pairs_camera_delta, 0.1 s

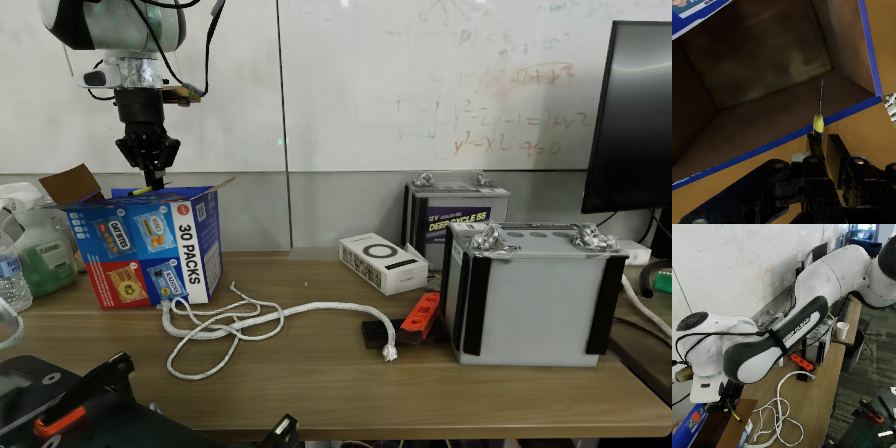R -350 -79 699, 2 94 33, 95 9 -30, 12. Camera 424, -2 -94 -33

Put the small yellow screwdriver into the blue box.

position x=-33 y=-16 z=+23 rotation rx=+0.1 ry=+6.6 rz=+2.3 grip=-12
